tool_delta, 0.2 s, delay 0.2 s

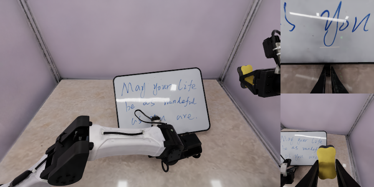R 331 249 361, -17 45 88, 98 -1 19, 37. L 63 552 331, -12 73 68, 99 1 17, 13. Camera 583, 0 65 76, 100 1 0

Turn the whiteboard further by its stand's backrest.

R500500500500500500463 L499493502504504500487
